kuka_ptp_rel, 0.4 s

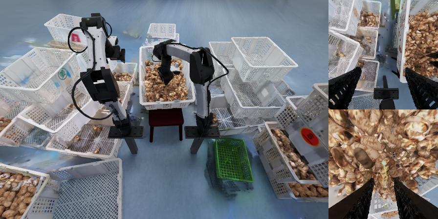R joints 37 111 101 -76 0 98, 305 -3 450, 5 3 -100, -88 -46 -6, 43. L joints 13 78 100 -85 7 10, 276 275 619, 47 -2 -88, 1 -100 2, 94. Camera -404 7 1039, 62 -1 -78, 0 -100 1

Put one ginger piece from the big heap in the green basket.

R: PTP_REL {A1 -0.11, A2 1.26, A3 -0.60, A4 0.23, A5 0.09, A6 -0.04}
R: GRIP(42.1)
